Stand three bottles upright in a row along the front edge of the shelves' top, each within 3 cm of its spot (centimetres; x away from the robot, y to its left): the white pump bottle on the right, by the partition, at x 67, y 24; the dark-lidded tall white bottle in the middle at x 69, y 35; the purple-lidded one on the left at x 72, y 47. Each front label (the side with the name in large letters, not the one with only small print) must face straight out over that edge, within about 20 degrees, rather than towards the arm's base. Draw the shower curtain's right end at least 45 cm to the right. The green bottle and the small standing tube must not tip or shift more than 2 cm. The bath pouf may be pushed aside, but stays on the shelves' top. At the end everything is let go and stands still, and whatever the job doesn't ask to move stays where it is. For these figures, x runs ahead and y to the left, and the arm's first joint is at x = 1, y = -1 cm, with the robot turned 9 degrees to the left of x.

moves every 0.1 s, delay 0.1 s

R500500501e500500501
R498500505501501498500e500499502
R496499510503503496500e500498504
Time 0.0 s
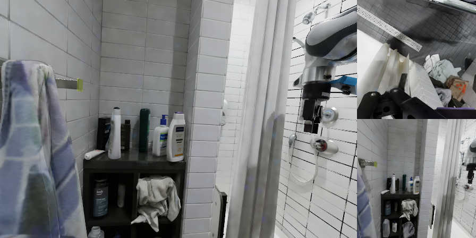C505 R616519394496599490425490434088e637449282

R492498517506505493500e500497507
R488496525509507490500e501495511
R483494531511509488500e501494514
R477492536514510488500e500493517
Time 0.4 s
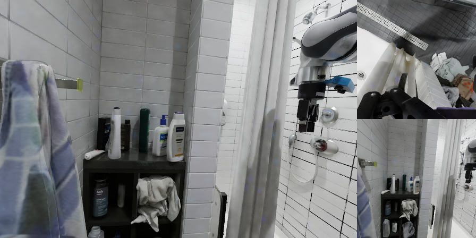C505 R613519397501600495422497437088e637448284

R471490540517511488500e499492519
R464486543519511489500e497491521
R455483544522511490500e496490523
R446481544524511492500e494490524
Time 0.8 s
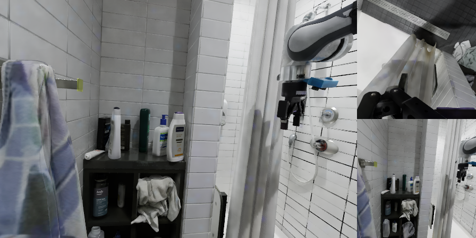C505 R605517408512599510417516446088e637446288

R436479542525510495500e493490525
R427477538526508499500e491490525
R418476532527506503500e490490524
R410475524527505506500e489491523
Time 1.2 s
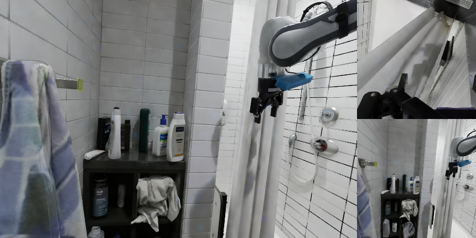C505 R585511419519592534414532460088e636444294

R404475515526503510500e488492522
R399476505524501513500e487492521
R396478495522498515500e486493519
R396480486519496517500e486493518
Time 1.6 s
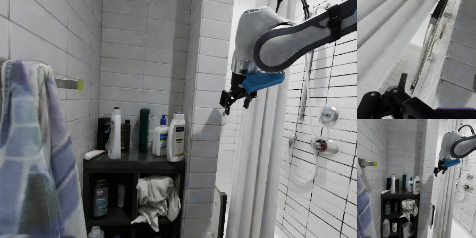C505 R556505422511582557410533470088e633442299

R398482477517495519500e485494517
R403485470513494520500e486494515
R409487464510493519500e486495513
R417489461508493518500e486496512
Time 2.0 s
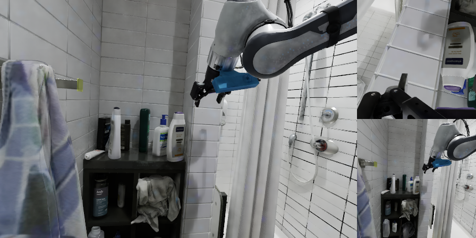C505 R522500412490570570407519468088e630440304

R426490460506493517500e487496510
R436492462504493515500e488497509
R448494466502494513500e490497507
R460495474501495510500e492498506
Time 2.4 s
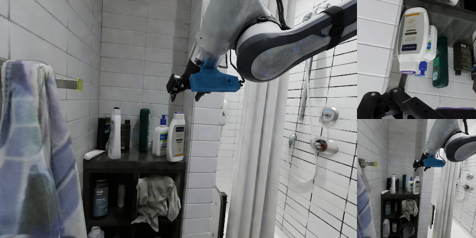C505 R502498399474564572408506462088e627439306

R473496483501497507500e494499504
R483496493501498505500e495499503
R490496498501499503500
R493496501
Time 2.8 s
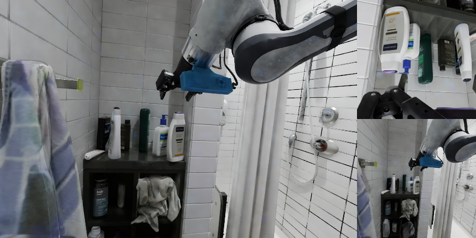C505 R497498395469563571409501459088e626439307

R494496501
R494496501
R494496501
R495497501
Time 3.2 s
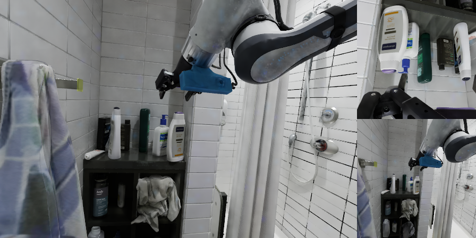C505 R496498395469562572409501459088e626439307

R496499501
R498500501
hold
hold
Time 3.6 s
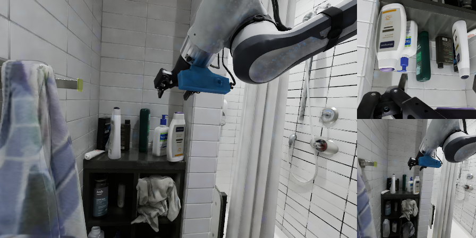C505 R495497395468562572409500459088e625439307

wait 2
R495500505500497500494
R489501509499493500494
R478502521498487499495
R470504531497481497500
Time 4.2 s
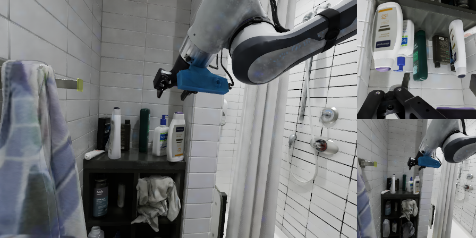C505 R493497395465562570410499456082e624439309

R464505536497478495500
R461507536496477495500
R461506531497478495500
R463505527497479496500
